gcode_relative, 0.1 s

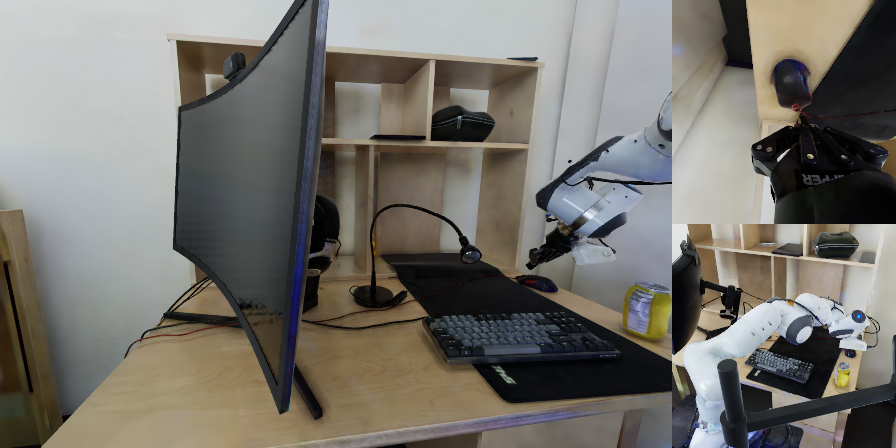R 776 -381 71, 60 10 -80, -13 99 3, 0. Camera 21 417 362, 97 -16 -17, -16 -99 1

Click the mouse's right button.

G91 G1 X0.8 Y-2.0 Z-0.7
